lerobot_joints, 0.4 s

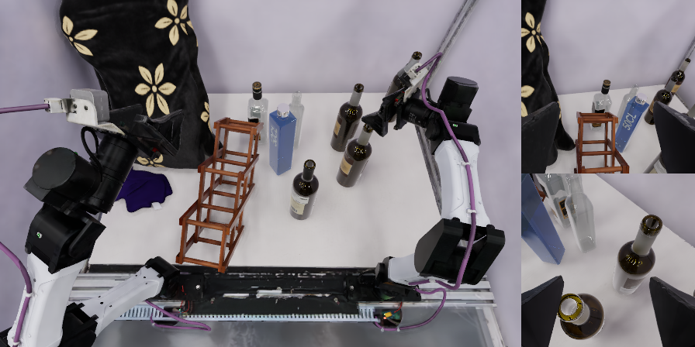R joints -14 83 79 -24 -53 -25, 401 -269 323, 69 66 -28, 70 -72 3, 84. L joints -33 47 88 -31 -15 -8, 213 214 538, 94 -30 16, -33 -93 19, 84. Camera -160 12 968, 49 3 -87, 1 -100 -3
{"right_j1.pos": -14.1, "right_j2.pos": 82.6, "right_j3.pos": 78.8, "right_j4.pos": -24.4, "right_j5.pos": -53.4, "right_j6.pos": -25.5, "right_grip.pos": 99, "left_j1.pos": -32.8, "left_j2.pos": 47.2, "left_j3.pos": 88.0, "left_j4.pos": -31.2, "left_j5.pos": -15.0, "left_j6.pos": -8.4, "left_grip.pos": 100}

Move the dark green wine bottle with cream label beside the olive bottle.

{"right_j1.pos": -7.6, "right_j2.pos": 77.2, "right_j3.pos": 79.6, "right_j4.pos": -41.0, "right_j5.pos": -53.1, "right_j6.pos": -33.6, "right_grip.pos": 100, "left_j1.pos": -32.8, "left_j2.pos": 47.2, "left_j3.pos": 88.0, "left_j4.pos": -31.2, "left_j5.pos": -15.0, "left_j6.pos": -8.4, "left_grip.pos": 100}
